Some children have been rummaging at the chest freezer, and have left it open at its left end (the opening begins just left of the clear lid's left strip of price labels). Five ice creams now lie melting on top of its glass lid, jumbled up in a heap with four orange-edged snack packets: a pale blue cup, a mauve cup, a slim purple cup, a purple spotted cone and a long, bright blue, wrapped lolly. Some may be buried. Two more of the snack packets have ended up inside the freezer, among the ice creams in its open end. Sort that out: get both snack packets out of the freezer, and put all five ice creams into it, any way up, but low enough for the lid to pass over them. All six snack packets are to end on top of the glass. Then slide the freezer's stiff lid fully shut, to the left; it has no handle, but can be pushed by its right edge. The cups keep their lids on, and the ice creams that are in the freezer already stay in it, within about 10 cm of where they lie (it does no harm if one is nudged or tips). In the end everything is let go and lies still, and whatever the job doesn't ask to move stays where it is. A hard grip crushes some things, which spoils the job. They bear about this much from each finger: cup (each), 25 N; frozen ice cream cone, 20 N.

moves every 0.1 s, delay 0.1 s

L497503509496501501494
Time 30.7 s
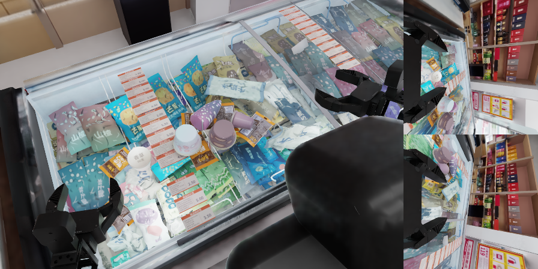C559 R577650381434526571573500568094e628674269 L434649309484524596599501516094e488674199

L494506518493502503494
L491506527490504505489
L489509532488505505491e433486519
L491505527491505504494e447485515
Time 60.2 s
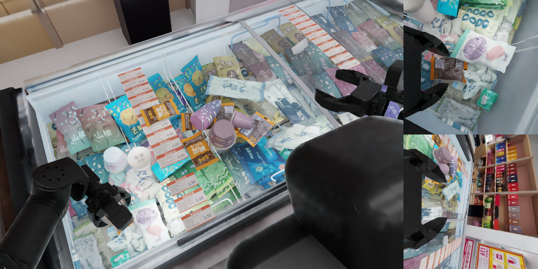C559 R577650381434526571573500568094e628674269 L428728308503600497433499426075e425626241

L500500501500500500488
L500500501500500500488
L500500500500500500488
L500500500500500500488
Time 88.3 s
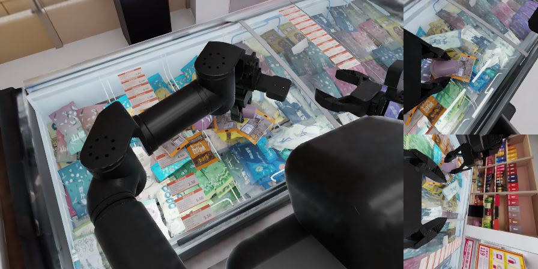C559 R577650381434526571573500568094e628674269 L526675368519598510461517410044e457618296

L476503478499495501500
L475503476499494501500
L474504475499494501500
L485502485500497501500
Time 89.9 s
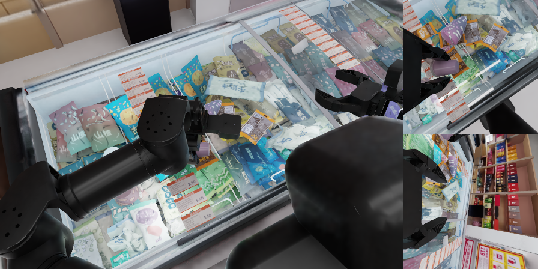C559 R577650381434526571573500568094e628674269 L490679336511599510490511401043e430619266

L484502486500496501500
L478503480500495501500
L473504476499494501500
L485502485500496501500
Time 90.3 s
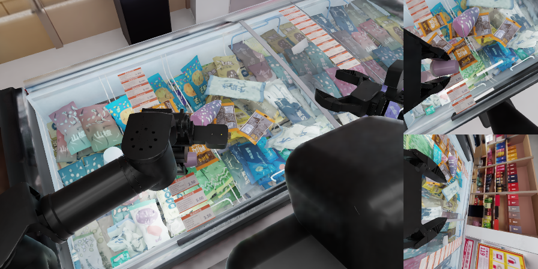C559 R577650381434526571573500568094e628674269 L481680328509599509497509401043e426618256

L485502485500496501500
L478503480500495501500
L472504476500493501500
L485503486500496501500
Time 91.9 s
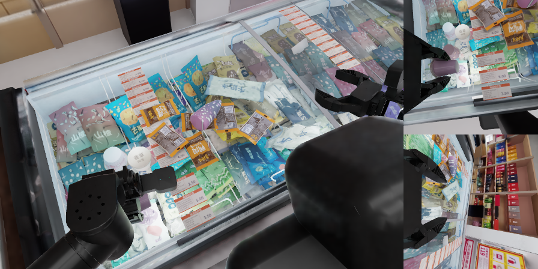C559 R577650381434526571573500568094e628674269 L452694301500599510530510405042e423617220

L497537495499492502500
L502536499499494501500
L501524498499496500500
L502519499499497500500
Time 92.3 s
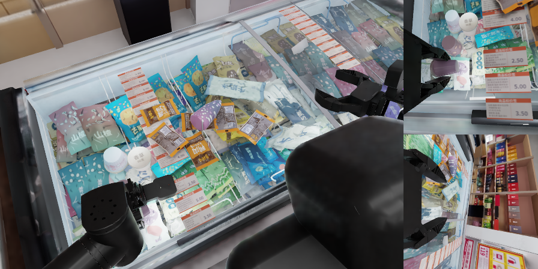C559 R577650381434526571573500568094e628674269 L451706300497600509538510408042e424621223

L501519502500497501500
L503518501500497500504
L502515500e503513504
L501512502500498500500e503512503
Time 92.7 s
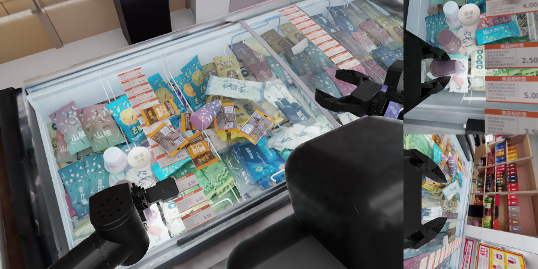C559 R577650381434526571573500568094e628674269 L451713300496599509542510410042e424624225

L502510501
L501508501500498500500
L501507502
L501506502
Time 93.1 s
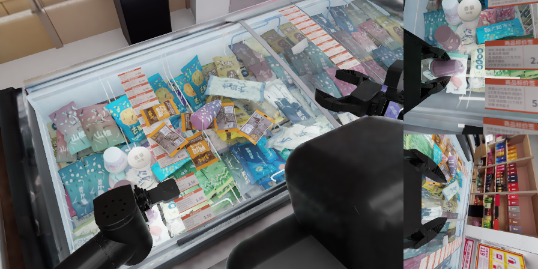C559 R577650381434526571573500568094e628674269 L452716300496600509544510411042e425627226

L500506502500499501500
L500506502
L501504501
L500502500
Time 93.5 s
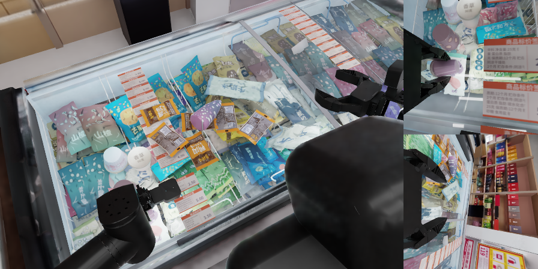C559 R577650381434526571573500568094e628674269 L452718301495599509545510411041e425629227

hold
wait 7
L500500500500500500536
L500500500500500500536
L500499501500500500528
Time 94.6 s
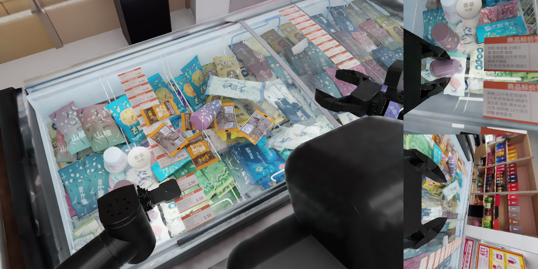C559 R577650381434526571573500568094e628674269 L452718301495599509545510411066e425629227

L500498501500500500511
L501487503501498499500
L502477505502497498500
L504460508503496497500
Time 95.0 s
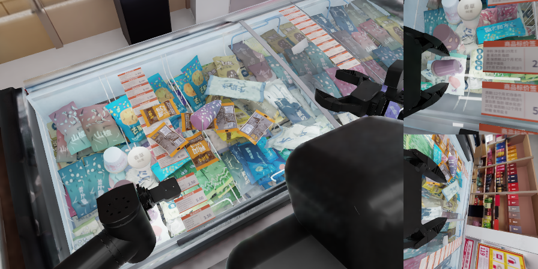C559 R577650381434526571573500568094e628674269 L453714301496599510547510412076e425627227

L505450509503494496500
L507445516504494496500
L508446518504494497500
L514450525504494496500
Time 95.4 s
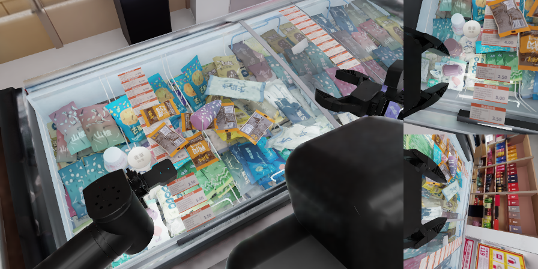C559 R577650381434526571573500568094e628674269 L455694305501599512556509418076e424624231

L518455530504494495500
L518467532504497494500
L510483519502497498500
L510488517501495499500e498454529
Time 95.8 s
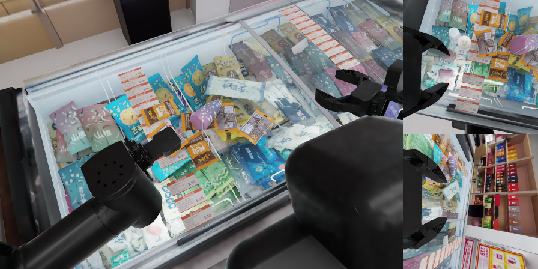C559 R577650381434526571573500568094e628674269 L462682315508598516561508421076e424621241

L513484524501493500500e500447537
L520479534502493499500e505452546
L525476540503492497500e509461550
L527477543503493497500e513471548
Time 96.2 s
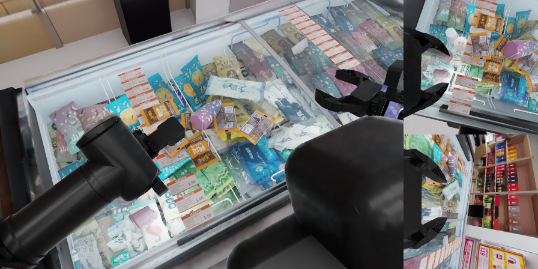C559 R577650381434526571573500568094e628674269 L466680323508598517565507425076e425612252

L526480543503493497500e515481545
L521487538502495497500
L517494530501495496500
L519494530501496496500
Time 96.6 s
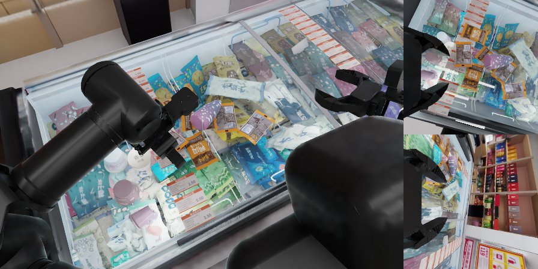C559 R577650381434526571573500568094e628674269 L476675338511597521572507430076e430606268

L520494530500496496500e515490525
L520494529501496497500e515485524
L516494530501495498500
L518494530501496497500
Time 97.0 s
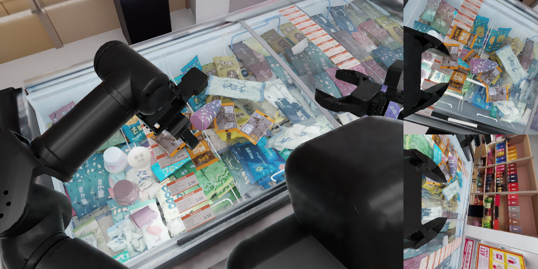C559 R577650381434526571573500568094e628674269 L484673350514596522576504435076e436604277

L518494527501496497500
L511496517500498498500e510485510
L509496514500498498500e508481507
L506496514
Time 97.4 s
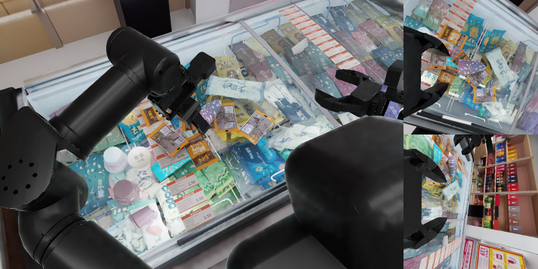C559 R577650381434526571573500568094e628674269 L490671359517596524578501438076e442601284

L508497514501498499500
L507498512
L506498509500499498500e506486504
L506498507e506483503
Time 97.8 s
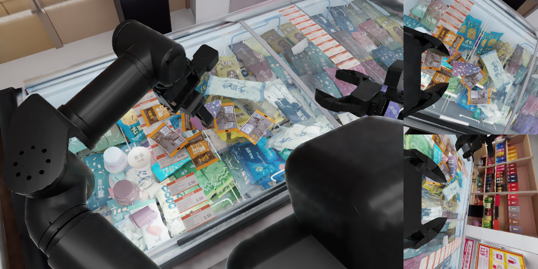C559 R577650381434526571573500568094e628674269 L493670364519595524579500439076e445598287

L501498506
L503498505500499500500
L504498505
L504498505500499499500
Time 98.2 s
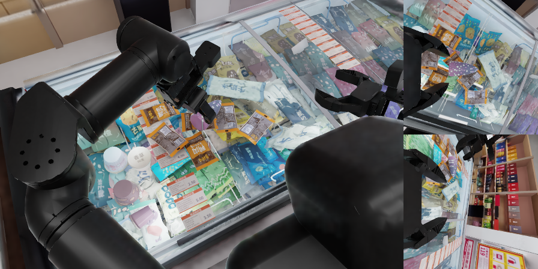C559 R577650381434526571573500568094e628674269 L494670366518595525580501440076e447594288

L504498504e504490501
L502499502e502490499
hold
hold
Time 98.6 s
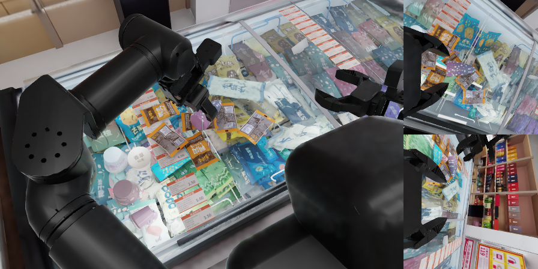C559 R577650381434526571573500568094e628674269 L494670367518595525581500441076e448592289

hold
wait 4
L503507504
L506513508
L507522510
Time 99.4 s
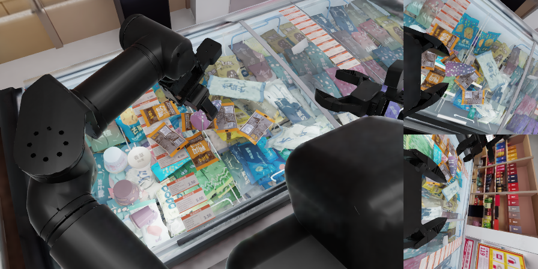C559 R577650381434526571573500568094e628674269 L496672369519595525580500441076e449593290

L507524510
L506523508
L503513504
L502511503
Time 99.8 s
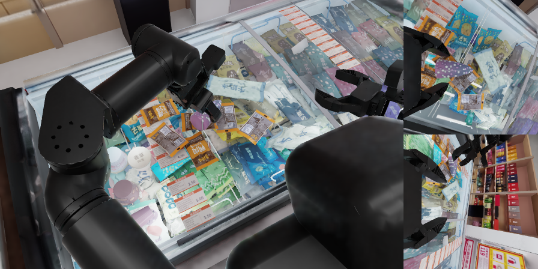C559 R577650381434526571573500568094e628674269 L498680372519595525580500441076e452597293

L502511504
L502513502
L501510502
L502508502
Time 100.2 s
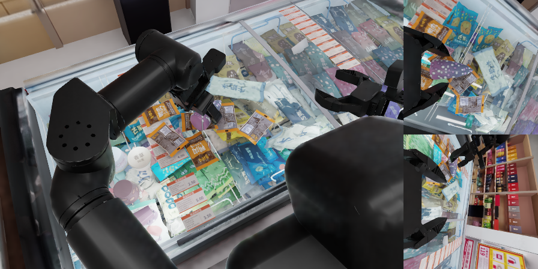C559 R577650381434526571573500568094e628674269 L498683373519595525581500441076e453599294

L502507502
L501507502
L501507501
L502507501
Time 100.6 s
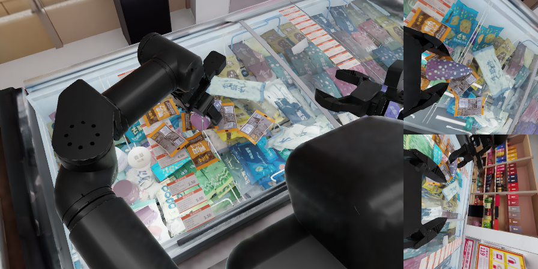C559 R577650381434526571573500568094e628674269 L499686374519595525581500441076e454601295

L501505501
L500502501e499506500
Le499505500
hold
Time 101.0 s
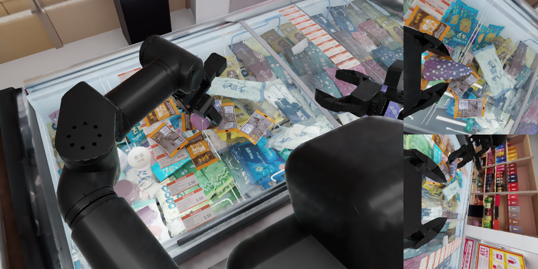C559 R577650381434526571573500568094e628674269 L500687374519595525580500441076e454602295

hold
hold
L499500501500500500494
L500500500500500500494
L500500500500500500488
